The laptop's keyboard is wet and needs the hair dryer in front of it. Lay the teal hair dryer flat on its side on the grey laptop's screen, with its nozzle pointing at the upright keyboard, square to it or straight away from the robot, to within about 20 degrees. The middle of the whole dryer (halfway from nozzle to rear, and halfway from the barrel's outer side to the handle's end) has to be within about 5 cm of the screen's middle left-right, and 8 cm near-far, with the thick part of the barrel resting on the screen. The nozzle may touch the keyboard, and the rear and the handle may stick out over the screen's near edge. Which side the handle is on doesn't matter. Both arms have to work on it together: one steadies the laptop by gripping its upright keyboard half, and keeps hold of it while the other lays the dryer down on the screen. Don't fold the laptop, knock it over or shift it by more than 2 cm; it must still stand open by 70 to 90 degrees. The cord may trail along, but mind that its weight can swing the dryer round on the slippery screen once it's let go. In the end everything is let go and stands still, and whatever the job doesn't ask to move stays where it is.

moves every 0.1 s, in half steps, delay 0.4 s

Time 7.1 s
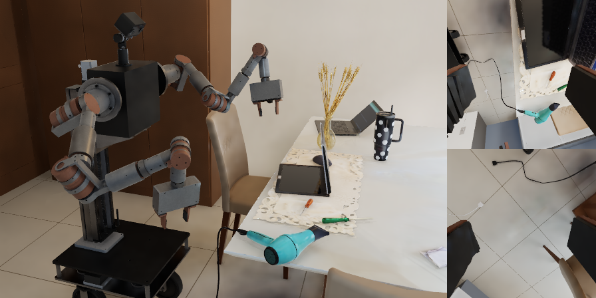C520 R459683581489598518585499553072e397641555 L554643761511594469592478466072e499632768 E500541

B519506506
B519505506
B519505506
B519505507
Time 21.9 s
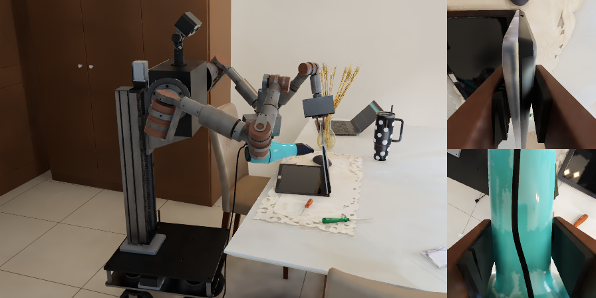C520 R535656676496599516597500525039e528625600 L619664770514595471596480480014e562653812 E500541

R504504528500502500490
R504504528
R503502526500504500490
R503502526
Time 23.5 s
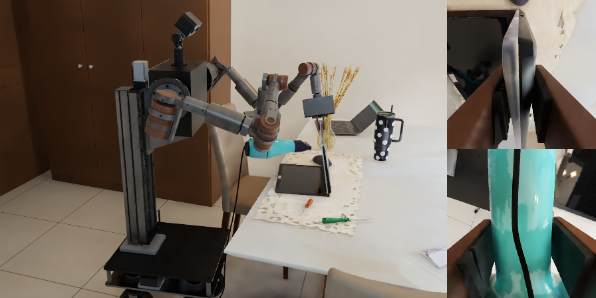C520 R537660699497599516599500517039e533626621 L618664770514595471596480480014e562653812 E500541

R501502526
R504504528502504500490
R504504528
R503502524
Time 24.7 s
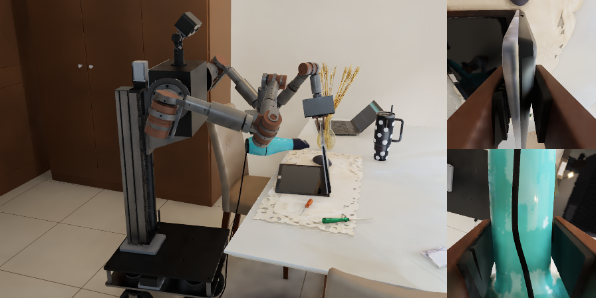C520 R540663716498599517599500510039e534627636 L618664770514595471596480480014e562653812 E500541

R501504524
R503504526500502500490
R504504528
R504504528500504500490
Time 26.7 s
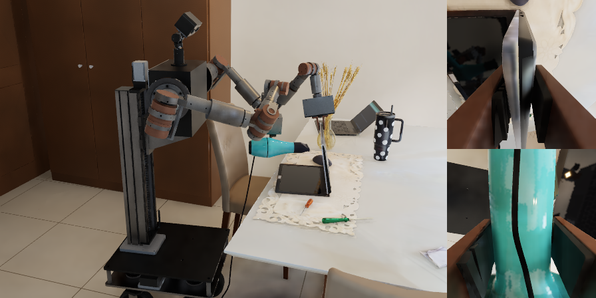C520 R547674739500599516600500501039e531628657 L618664770514595471596480480014e562653812 E500541

R511522502e502498498
R511524502e502498498
R512522500
R512520500
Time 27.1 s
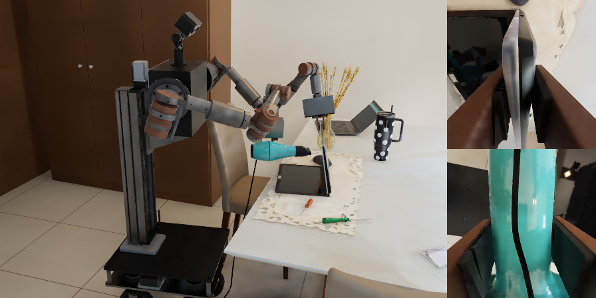C520 R549679740500599516600500500039e530630657 L618664770514595471596480480014e562653812 E500541

R510520500
R510524500
R512524500
R512522500
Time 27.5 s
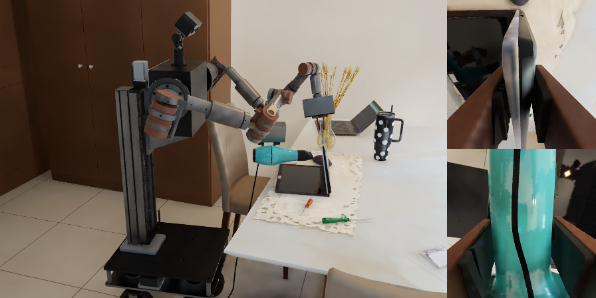C520 R552684740500599516600500500039e530630656 L618664770514595471596480480014e562653812 E500541

R510520500500502500490
R508518500
R508516500
R508514500
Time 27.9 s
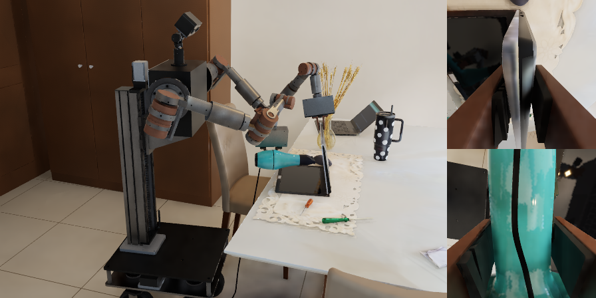C520 R554689740500599516600500500039e530632657 L618664770514595471596480480014e562653812 E500541

R506514501
R504512501
R502506502
R504504501
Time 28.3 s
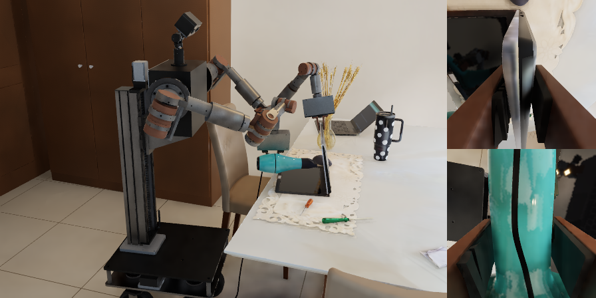C520 R557693740501599516600500499039e529634657 L618664770514595471596480480014e562653812 E500541

R504508501
R504508499
R504506499
R504506501
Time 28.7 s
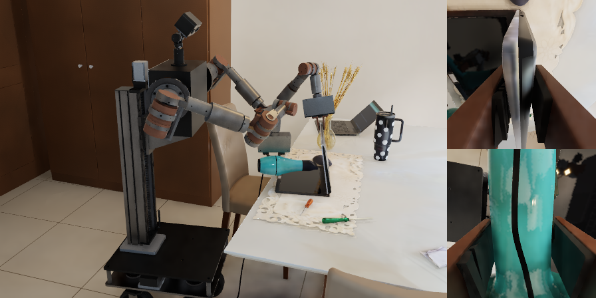C520 R558696740501599516600500499039e529634657 L618664770514595471596480480014e562653812 E500541

R504506501
R502504502
R502504500
R502504500
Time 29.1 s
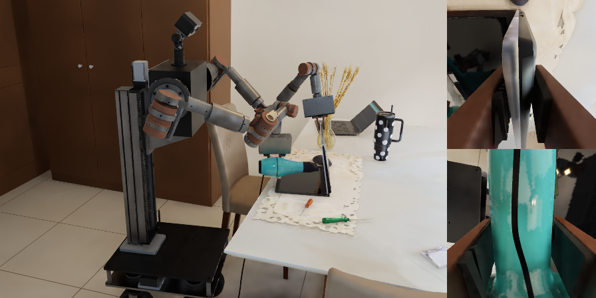C520 R558697740501599516600500499039e528635658 L618664770514595471596480480014e562653812 E500541

R502502500
R502502502
R502502502
R502502500
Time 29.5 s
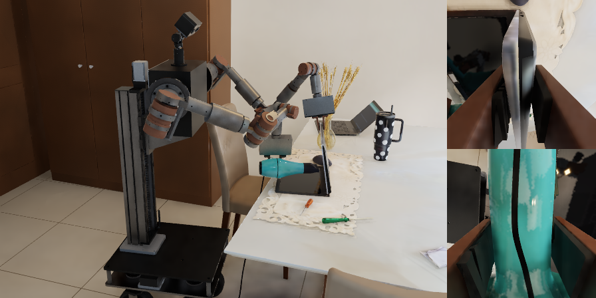C520 R559699740501599516600500499039e528635658 L618664770514595471596480480014e562653812 E500541

R502504500
hold
R502502502
R502502502
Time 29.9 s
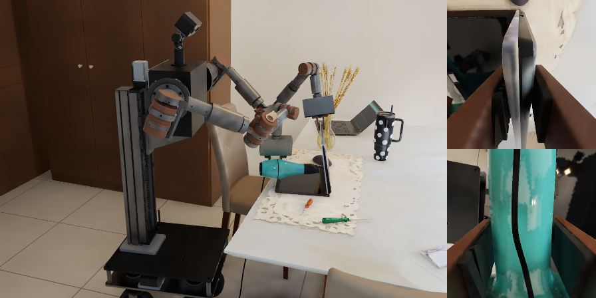C520 R560700740501599516600500499039e528636658 L618664770514595471596480480014e562653812 E500541

R502502500
R502504500
Re502490502
Re504488501
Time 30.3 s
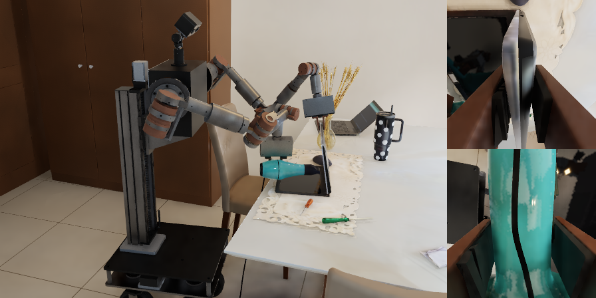C520 R560701740501599516600500499039e528636658 L618664770514595471596480480014e562653812 E500541

hold
hold
hold
hold
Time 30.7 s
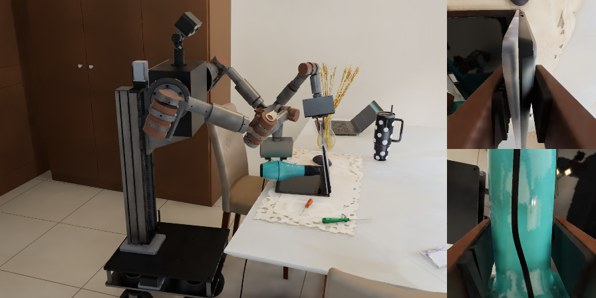C520 R560702740500599516600500500039e528635658 L618664770514595471596480480014e562653812 E500541

hold
R502502500500502500490
R502502502
R502502502
R502502500
R502504500
R504504499
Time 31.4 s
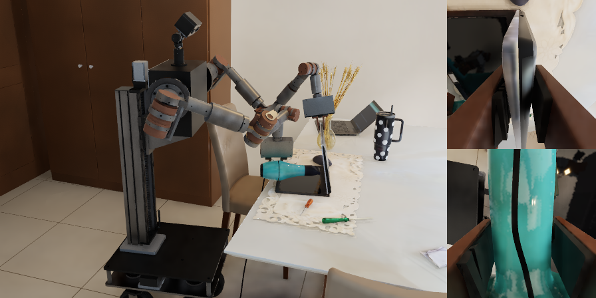C520 R561702740501599516600500499039e528635658 L618664770514595471596480480014e562653812 E500541

R504502499
R502502500
R500502500
R502502500
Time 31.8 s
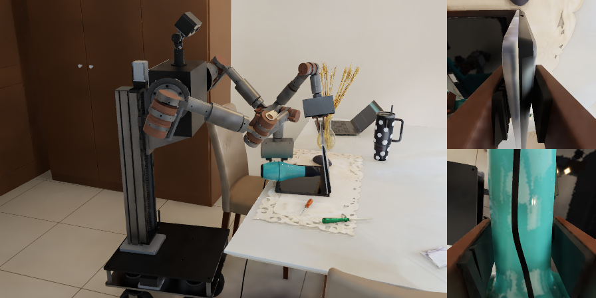C520 R561703740501599516600500498039e528635658 L618664770514595471596480480014e562653812 E500541

R502502500
R502504500
R502504500
R502502500
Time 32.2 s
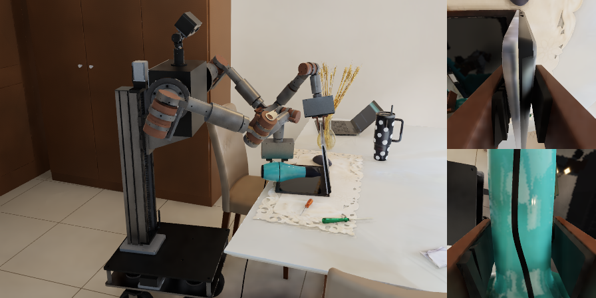C520 R562703740501599516600500498039e528635658 L618664770514595471596480480014e562653812 E500541

R502502500
R502504500
hold
R502502500
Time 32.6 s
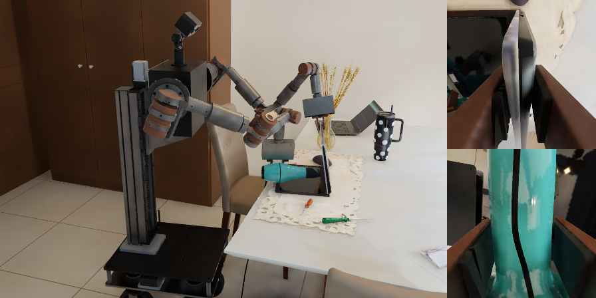C520 R562704740501599516600500498039e528635658 L618664770514595471596480480014e562653812 E500541

R504502499
R502502500500502500490
R502502502
R502504502
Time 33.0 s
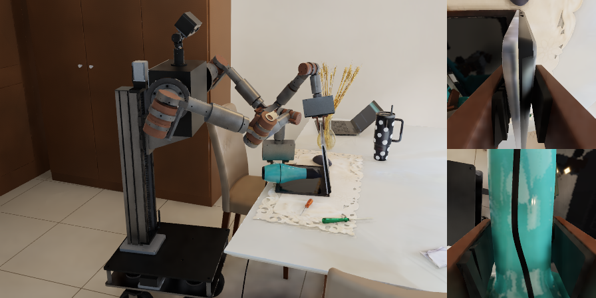C520 R563705740501599516600500498039e528636659 L618664770514595471596480480014e562653812 E500541

R502504500
R502502500
R502502500
hold
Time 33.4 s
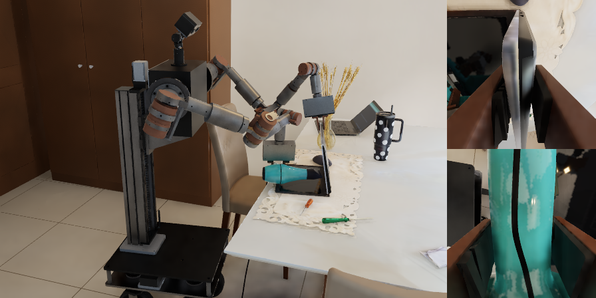C520 R563706740501599516600500498039e528636659 L618664770514595471596480480014e562653812 E500541

R500502500
R502504500
R502504500
R500504500
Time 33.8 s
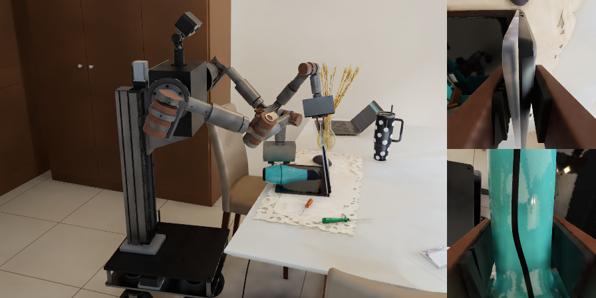C520 R564706739501599516600500497039e528636659 L618664770514595471596480480014e562653812 E500541

R500504500
hold
R500502500
R502504500
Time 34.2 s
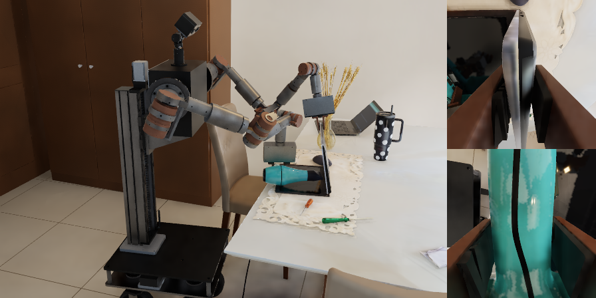C520 R564707739501599516600500497039e527636659 L618664770514595471596480480014e562653812 E500541

R500504500
R500504500
hold
R500502500
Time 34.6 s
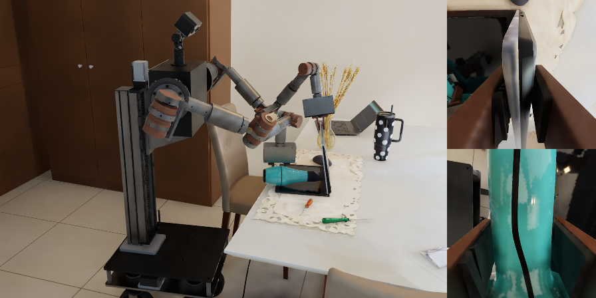C520 R564708739501599516600500497039e527637659 L618664770514595471596480480014e562653812 E500541

R500504500
R500506500
R500506500
hold
R498504500
